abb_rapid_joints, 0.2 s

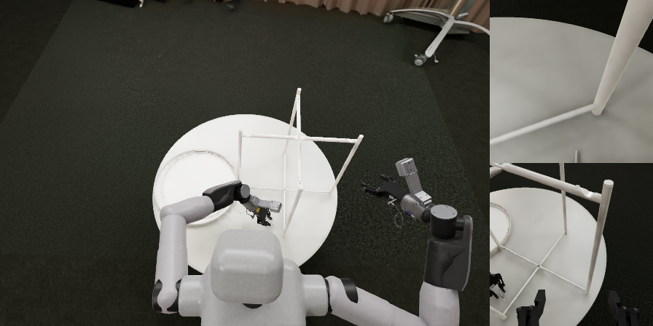R joints -59 64 92 -114 58 61 49, 364 -423 482, 75 33 -58, 40 -92 -1, 70. L joints -65 10 110 -56 -37 2 -47, 382 -93 27, -21 -54 -82, -93 37 -1, 24. Camera -93 19 1376, 51 0 -86, 0 -100 0
T_ROB_R: MoveAbsJ [-59.3,64.3,92.2,-113.7,58.4,61.0,49.0], vmax, fine, tool0;
T_ROB_R: g_MoveTo 70.4;
T_ROB_L: MoveAbsJ [-65.4,10.2,109.6,-56.5,-36.6,1.7,-46.7], vmax, fine, tool0;
T_ROB_L: g_MoveTo 24.2;

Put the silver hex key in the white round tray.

T_ROB_L: MoveAbsJ [-63.8,8.8,110.0,-53.6,-36.2,0.6,-46.3], vmax, fine, tool0;
T_ROB_L: g_MoveTo 26.2;
